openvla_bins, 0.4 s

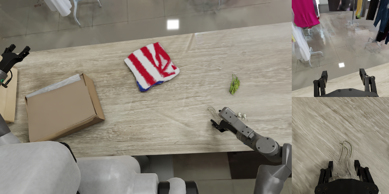R 323 90 810, -32 -33 89, 66 -75 -5, 49. L -560 -220 798, 25 -84 48, 96 17 -22, 72. Camera 865, -12 -26 -96

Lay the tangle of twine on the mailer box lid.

127 128 128 128 129 128 69 128 128 128 128 128 128 255
